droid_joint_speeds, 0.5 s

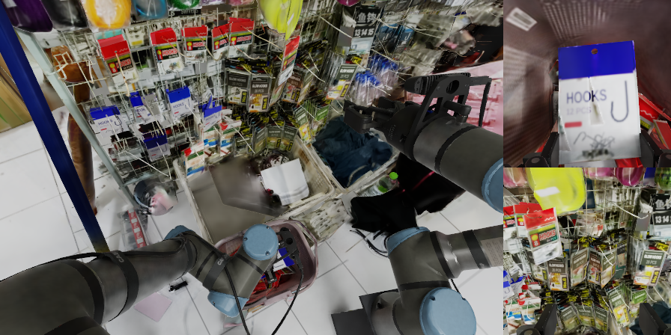R joints -9 -47 -119 -81 30 64, 396 -211 875, 90 5 -43, 5 -100 0, 75. L joints -133 -105 -134 -21 85 35, 221 -39 375, 4 -20 -98, -98 -19 0, 68. Camera 53 112 1229, 52 -17 -84, -17 -98 9

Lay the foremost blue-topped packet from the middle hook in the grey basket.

[0.00, 0.00, 0.00, 0.00, 0.00, 0.00, 0.15, 0.00, -0.10, -0.02, 0.14, 0.00, 0.00, 0.40]
